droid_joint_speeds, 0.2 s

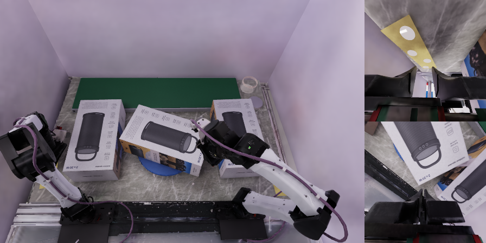R joints 47 56 63 -64 4 5, 151 -153 209, 43 36 -83, 65 -76 1, 7. L joints 33 105 67 -57 -12 46, 197 500 38, -18 11 -98, -24 -97 -7, 46. Camera -184 -18 956, 55 -6 -83, -4 -100 5

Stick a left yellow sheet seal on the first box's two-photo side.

[-1.46, -0.15, 0.10, -0.51, -0.31, -0.61, 0.82, 0.00, 0.30, 0.02, -0.02, -0.01, 0.00, 0.47]
